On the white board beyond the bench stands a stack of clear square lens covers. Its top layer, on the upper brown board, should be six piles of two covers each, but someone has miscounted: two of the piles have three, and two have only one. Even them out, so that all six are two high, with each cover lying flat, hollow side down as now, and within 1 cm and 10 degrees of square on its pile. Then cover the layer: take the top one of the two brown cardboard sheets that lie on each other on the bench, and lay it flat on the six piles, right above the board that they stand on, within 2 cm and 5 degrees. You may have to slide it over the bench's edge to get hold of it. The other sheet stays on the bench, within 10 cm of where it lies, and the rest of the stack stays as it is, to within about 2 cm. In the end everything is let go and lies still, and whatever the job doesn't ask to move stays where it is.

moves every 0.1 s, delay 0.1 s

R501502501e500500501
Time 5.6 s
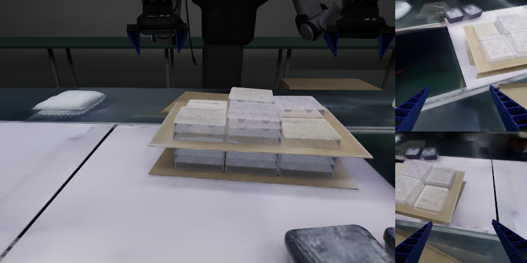C526 R473524424511558419401501488104e467521530 L605528417473560425405498532104e623512528

R505507504501498499500e499500504
R509514508503496497500e499500508
R513521512505494495500e498500512
R516526517506493493500e497500516
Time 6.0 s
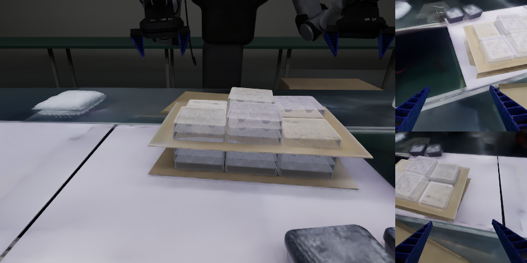C526 R478529427518560422402507482104e467521534 L605528417473560425405498532104e623512528

R518529523507492492500e497499521
R521531528507492490500e497499525
R523531531507492488500e497497528
R524530536508492486500e497496529
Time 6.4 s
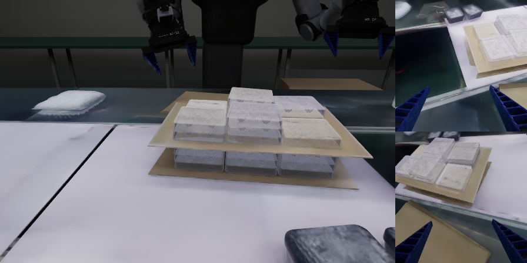C526 R488541438538563432407524471104e466520543 L605528417473560425405498532104e623512528

R523526539508494484500e497494531
R521523541508496483500e498492533
R519518542508497482500e499491533
R516512541508499480500e499489534
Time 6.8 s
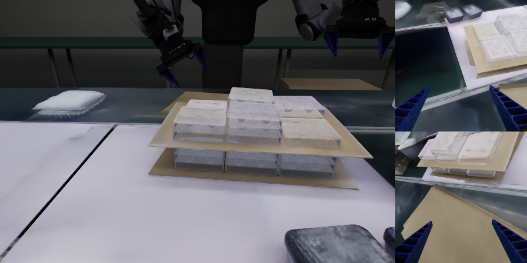C526 R498549454559556442420550467104e465517557 L605528417473560425405498532104e623512528

R512507539507502480500e500486534
R507504536506505480500e501484535
R502500533506508480500e501483533
R496498529507510481500e501481531
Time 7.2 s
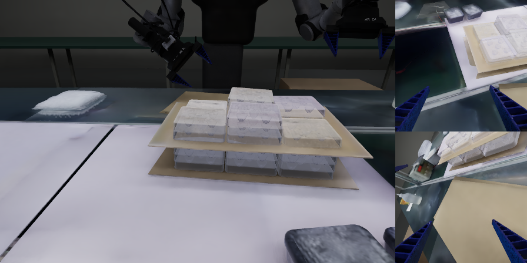C526 R502550469571540442439575477104e465511570 L605528417473560425405498532104e623512528

R491497526506511483500e502481528
R486497523506512484500e503481526
R482497520506513486500e502480524
R480498517505514488500e502481522
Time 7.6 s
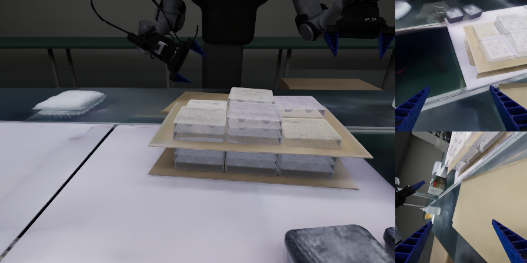C526 R497547478569527433457590492104e466503581 L605528417473560425405498532104e623512528

R479499516505513489500e503482519
R479500514505512491500e503484516
R479501511504511494500e502485513
R483502510504509495500e502488510
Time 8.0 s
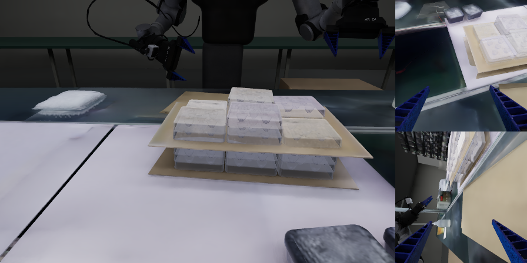C526 R489546484559522422470595504104e467497588 L605528417473560425405498532104e623512528

R487502508503507496500e501491507
R492501505501504498500e500495504
R497501502e500498501
hold
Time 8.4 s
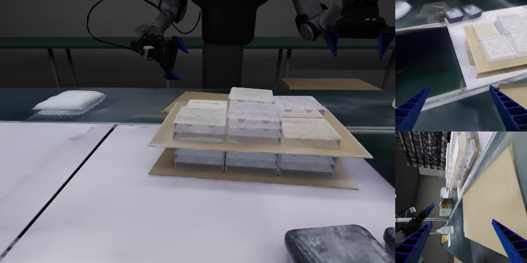C526 R485546486555522419474596508104e468494591 L605528417473560425405498532104e623512527

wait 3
L498502498500499501500e498501497
L490509491502497502500e490505490
L477517482504495505500e480510480
L462521475505495507500e471511472
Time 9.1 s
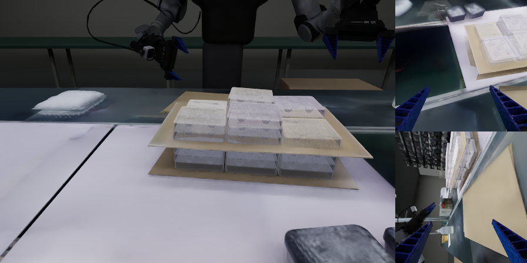C526 R485547486555522419474596508104e468494591 L601532414475561425404494527104e618514523

L448523470506495506500e464511466
L434519468506496505500e457508461
L422512470504498503500e453503461
L416503473503499501500e451498463
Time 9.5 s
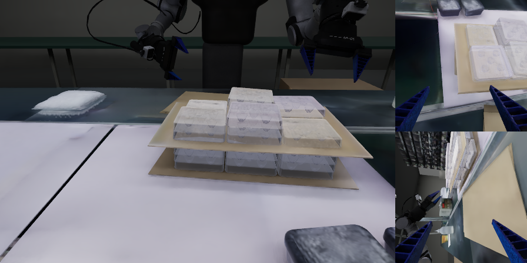C526 R485547486555522419474596508104e468494591 L577540401477565428403486518104e602517509

L414494478501501499500e451494466
L419485483498501497500e455490472
L431482489497501497500e462489478
L447482493497502497500e471490485
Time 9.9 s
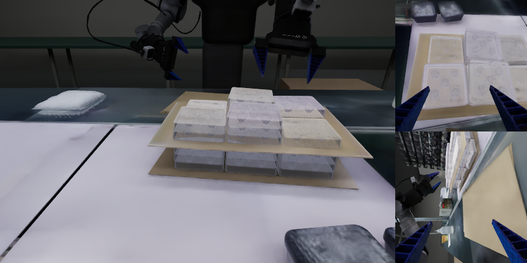C526 R485547486555522419474596508104e468494591 L545536393479565427402489518104e585515498

L469488497498501498500e482494492
L487495499e493498497
L497500500
hold
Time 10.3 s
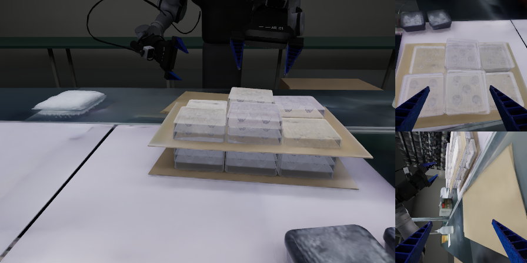C526 R485547486555522419474596508104e468494591 L537533392480564426402491519104e579513495

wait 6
L498505499
L496509497499501500500
L495512497e514499495
L497512499e519497492
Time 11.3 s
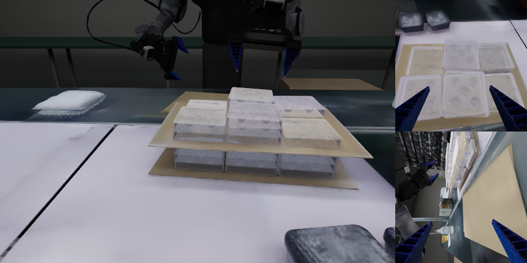C526 R485547486555522419474596508104e468494591 L535536392479563426402490519104e580513494

L499508498
L497506498500502500500
L499506498e513496493
L500505498e516494491
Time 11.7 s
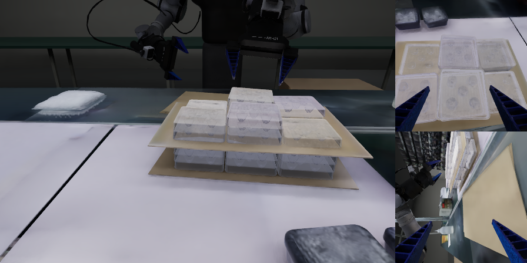C526 R485547486555522419474596508104e468494591 L534539391478564426403490521104e584512492

L499504498
L498504499
L499504499e512494492
L500502499e512494492
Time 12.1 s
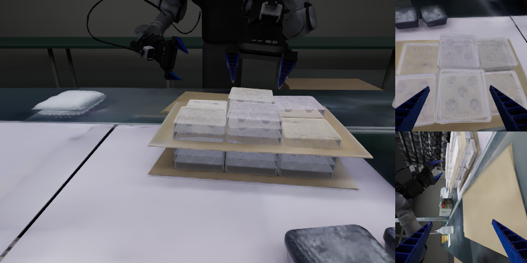C526 R485547486555522419474596508104e468494591 L533541391478564426403490521103e588510490

L501500499
hold
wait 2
L500502499
L499504499
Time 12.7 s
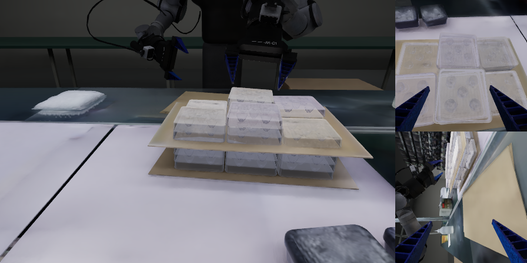C526 R485547486555522419474596508104e468494591 L534541390478563426403491521103e590509488

L499506500
L499506501e510495494
L500505501e513493492
L500503499
